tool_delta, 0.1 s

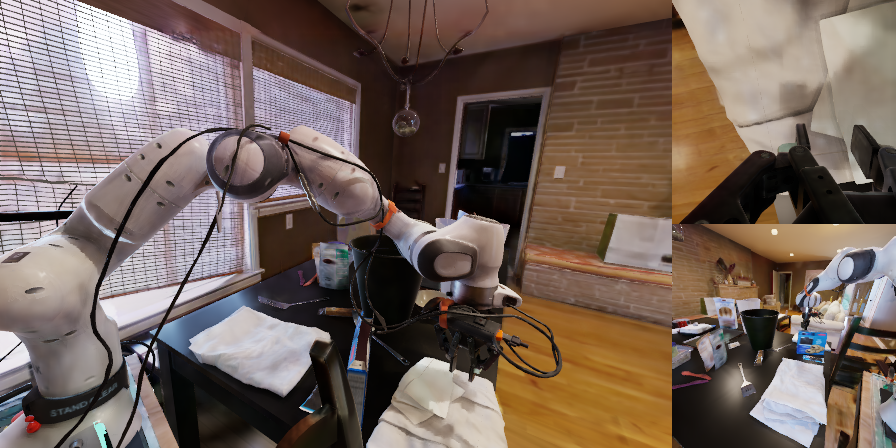R 288 445 539, -1 100 -1, -71 0 71, 38. Camera 537, 0 21 98, 100 -2 0

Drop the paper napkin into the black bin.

R498499500500498499501
